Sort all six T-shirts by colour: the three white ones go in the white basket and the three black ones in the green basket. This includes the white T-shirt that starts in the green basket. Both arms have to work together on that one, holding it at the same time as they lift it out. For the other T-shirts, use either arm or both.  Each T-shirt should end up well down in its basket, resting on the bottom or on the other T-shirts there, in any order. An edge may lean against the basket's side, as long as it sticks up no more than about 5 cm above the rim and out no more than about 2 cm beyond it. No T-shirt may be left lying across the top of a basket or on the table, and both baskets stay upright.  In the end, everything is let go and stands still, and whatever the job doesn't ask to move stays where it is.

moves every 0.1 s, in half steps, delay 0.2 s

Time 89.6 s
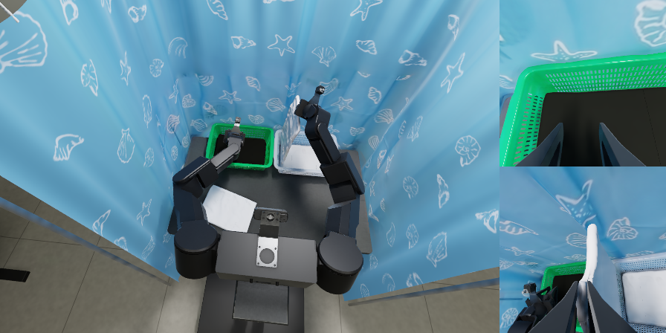C559 R555706449474555579587549495009e604720361 L482774463494566575598518492034e436730372

hold
hold
hold
hold
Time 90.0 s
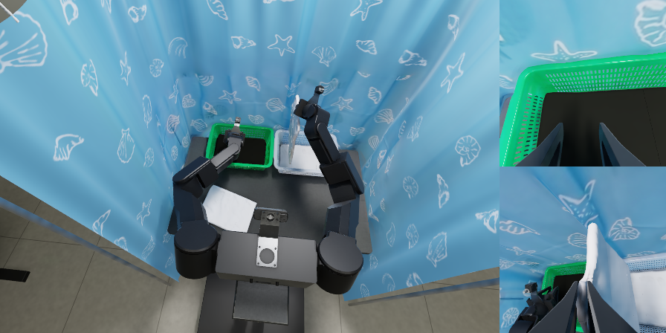C559 R554706449473555579587549495009e604719361 L482774463494566575598518492034e436730372

hold
hold
hold
hold
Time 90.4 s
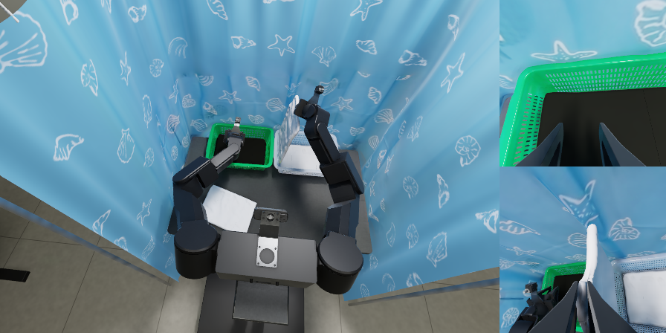C559 R554706449473555579587549495009e603719361 L482774463494566575598518492034e436730372

hold
hold
hold
hold
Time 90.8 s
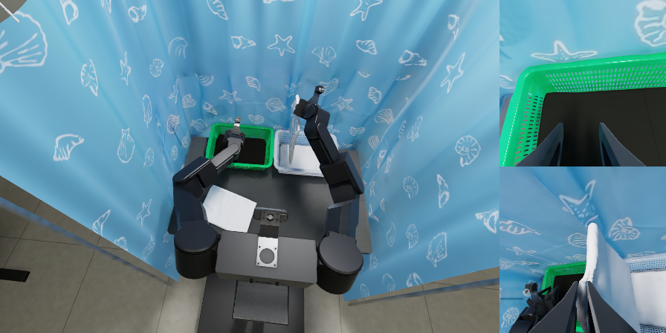C559 R554706449473555579587549495009e603719361 L482774463494566575598518492034e436730372

hold
hold
hold
hold
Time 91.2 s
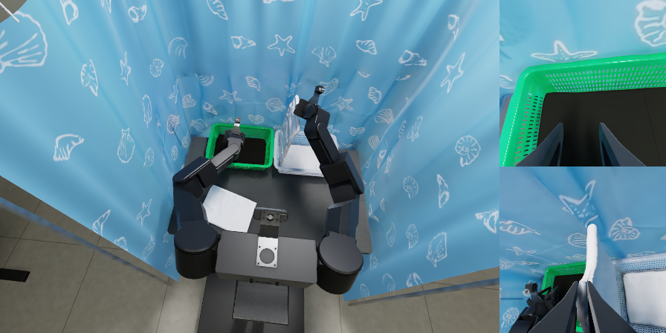C559 R554706449473555579587549495009e603719361 L482774463494566575598518492034e436730372

hold
hold
hold
hold
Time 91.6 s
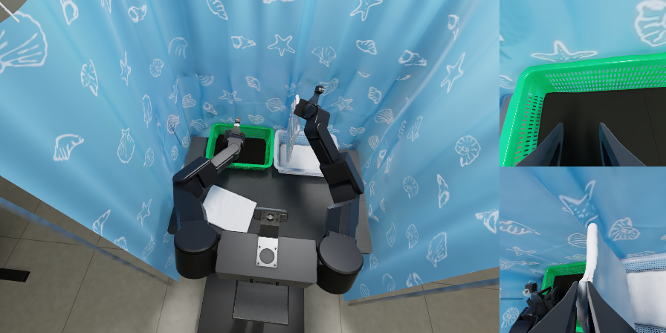C559 R554706449473555579587549495009e603719361 L482774463494566575598518492034e436730372

hold
hold
hold
hold
